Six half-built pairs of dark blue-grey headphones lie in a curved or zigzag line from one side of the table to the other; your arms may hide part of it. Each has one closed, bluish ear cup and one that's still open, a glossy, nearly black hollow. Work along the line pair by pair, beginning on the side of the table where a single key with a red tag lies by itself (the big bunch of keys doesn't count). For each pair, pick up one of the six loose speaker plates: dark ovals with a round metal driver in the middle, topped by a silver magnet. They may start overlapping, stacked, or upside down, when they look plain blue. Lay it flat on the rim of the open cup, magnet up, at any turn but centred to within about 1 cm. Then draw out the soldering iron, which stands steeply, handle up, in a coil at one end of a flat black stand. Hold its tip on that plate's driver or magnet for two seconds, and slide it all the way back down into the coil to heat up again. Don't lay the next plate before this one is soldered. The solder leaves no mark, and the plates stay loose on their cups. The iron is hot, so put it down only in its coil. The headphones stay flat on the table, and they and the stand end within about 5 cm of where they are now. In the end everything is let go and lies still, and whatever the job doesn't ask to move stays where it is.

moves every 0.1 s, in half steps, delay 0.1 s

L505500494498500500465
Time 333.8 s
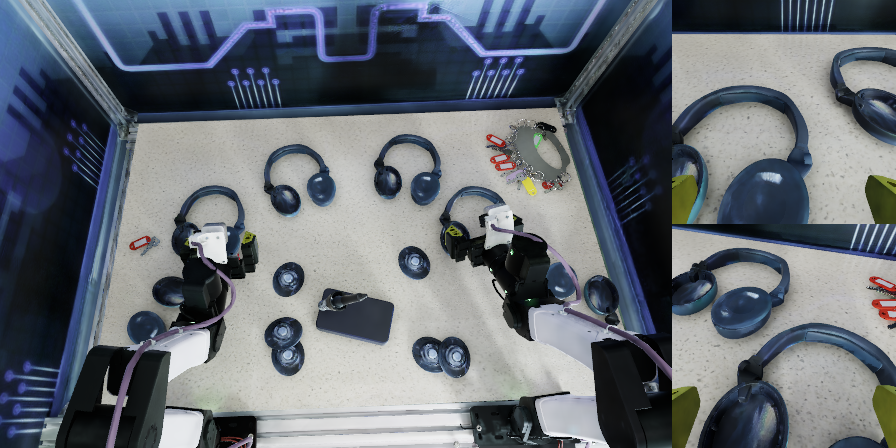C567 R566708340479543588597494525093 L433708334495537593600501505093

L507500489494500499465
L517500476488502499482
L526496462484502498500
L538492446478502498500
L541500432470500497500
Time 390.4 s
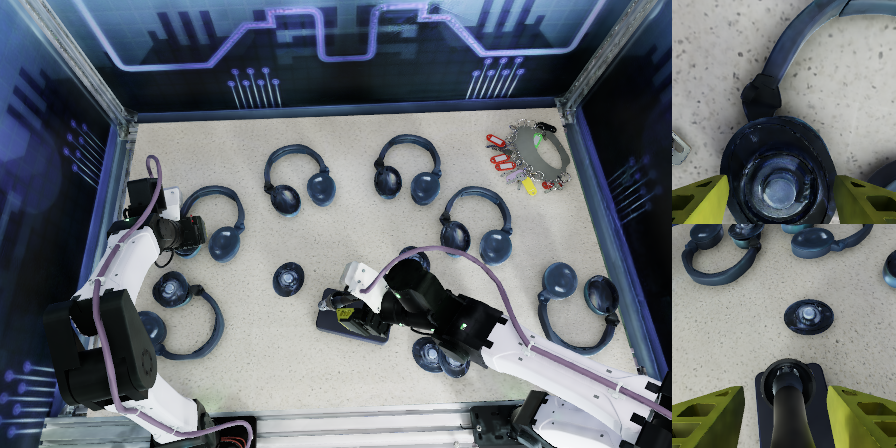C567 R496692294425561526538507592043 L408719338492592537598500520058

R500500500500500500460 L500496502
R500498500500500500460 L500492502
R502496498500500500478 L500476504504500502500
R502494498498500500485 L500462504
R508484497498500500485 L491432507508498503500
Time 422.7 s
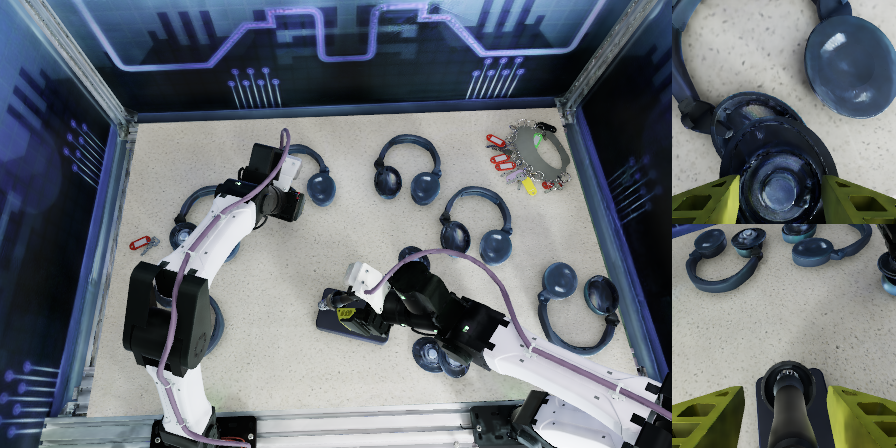C567 R496691294422557527537508592043 L465713357515589543594500467044

L488502537504486498490
L491498531504488498490
L495496528506490497490
L495494526508492497490
L496488524508494497490
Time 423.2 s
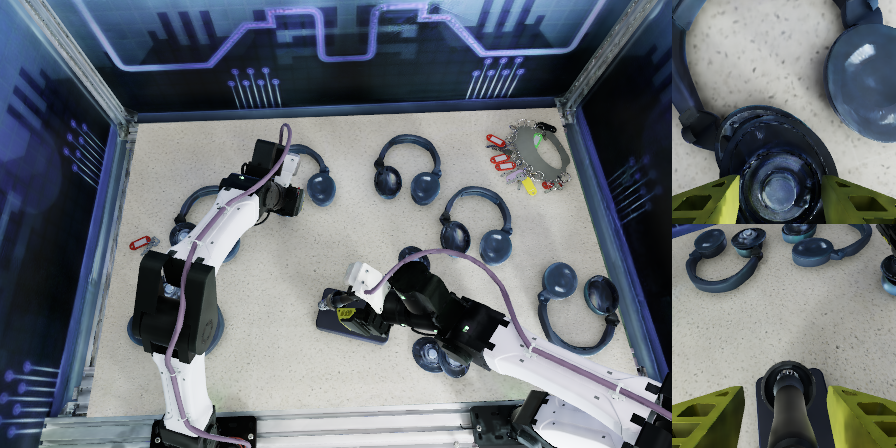C567 R496691294422557527537508592043 L464717359513590542596500471044

L496488524508494497490
L496488524508494497490
L496488524508494497490
L496494524508494497490
L496500524508496497490
L496502522508496499490
L498504520508496499490
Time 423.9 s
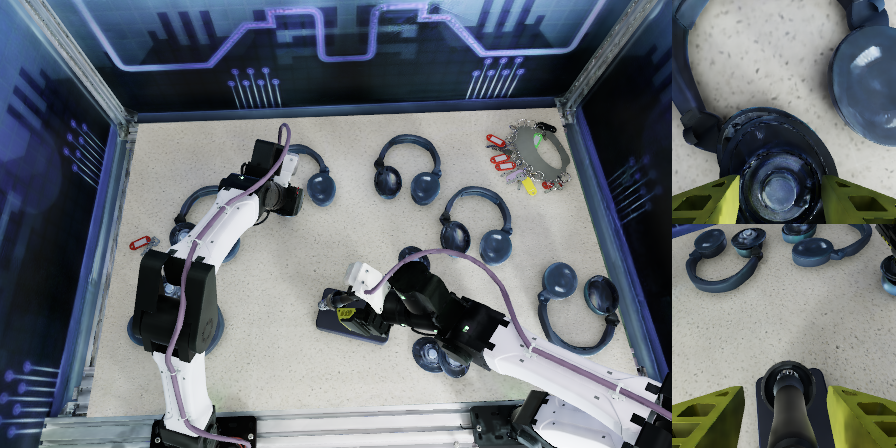C567 R496691294422557527537508592043 L464717360513590542596499472044

L500508518508498499490
L500510516506498499490
L499510512506498499490
L497508508
L497504508
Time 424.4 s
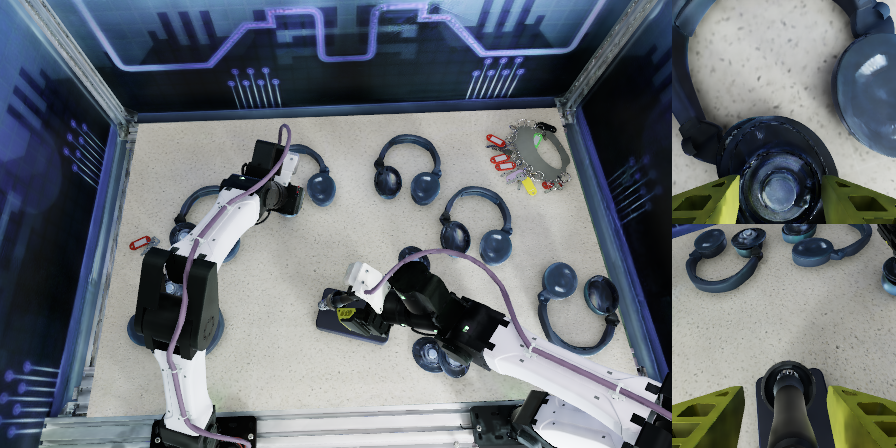C567 R496691294422557527537508592043 L464719361513589544596499472044

L497502508
L497500510
L497500508
L497500506
L498500504
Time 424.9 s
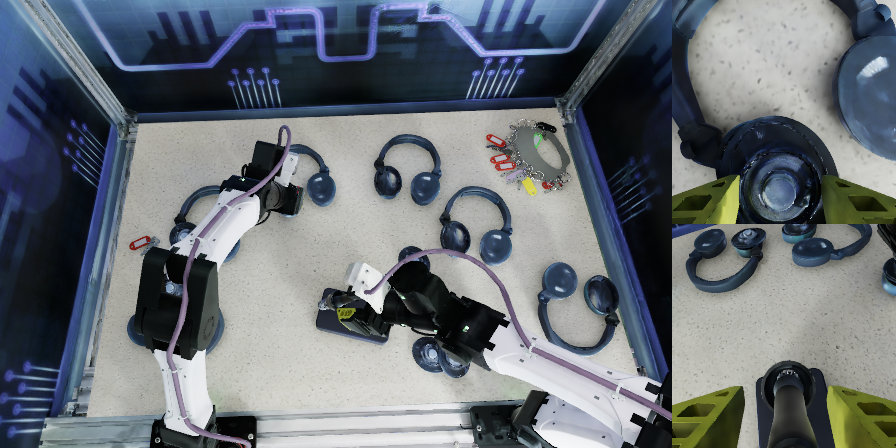C567 R496691294422557527537508592043 L464719362513588545596499472044

hold
hold
hold
hold
hold
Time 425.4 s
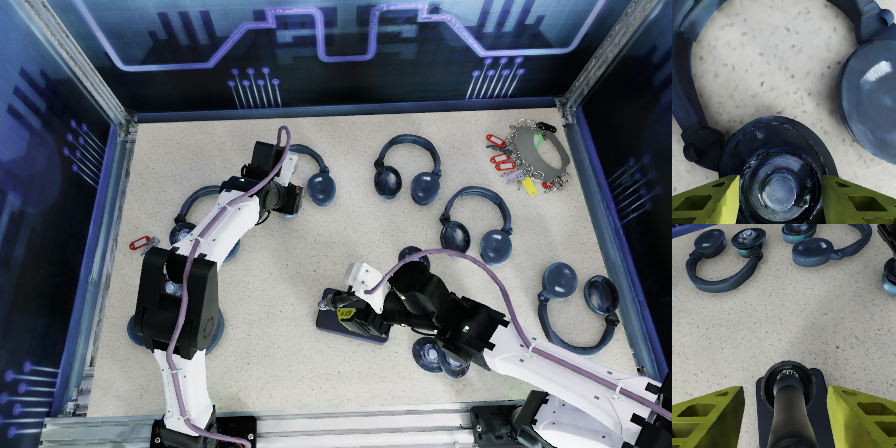C567 R496691294422557527537508592043 L464719362513588546596500473044

L500500500500500500515
L500500500500500500515
L500500500498500500514
hold
hold
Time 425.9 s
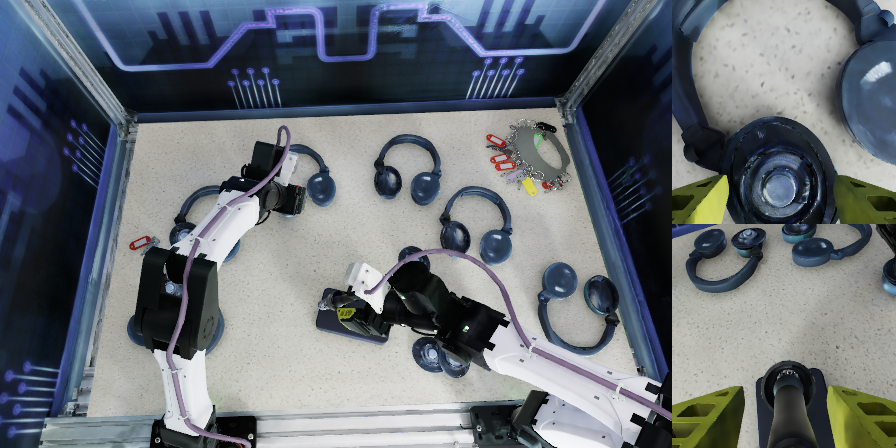C567 R496691294422557527537508592043 L464719363513588546596500473058

hold
R500500500500500500460 L500498500
R500500500500500500460 L500494500500500500500
R500496500500500500478 L502484500
R502494498498500500484 L502474500502500500500
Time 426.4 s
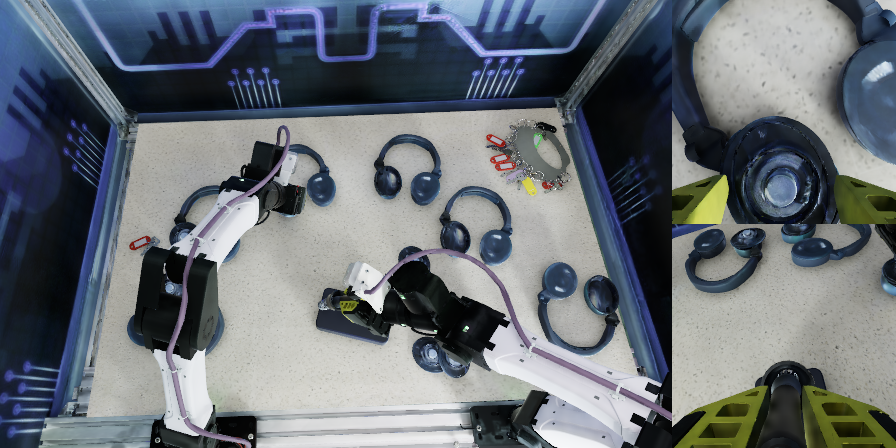C567 R496691294422557527537507592016 L464719362513588546596500473058

R506484499498500500484 L501458494
R510476497498500500484 L497442488506500499500
R517460496 L493426469508500499500
R523446492 L487410452510500497500
R527434493 L479412427510500497500
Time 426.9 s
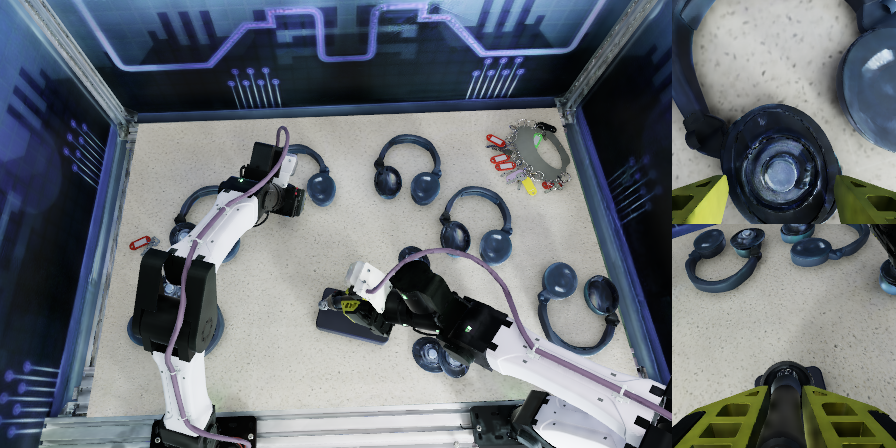C567 R497690294423557527538508592016 L463717360513589544596499473058

R525430489 L476424417508500497500
R521434488 L478444423506500499500
R522432486 L478458423506500499500
R524426486 L478464419508500499500
R522428484500494502490 L480466425508500499500
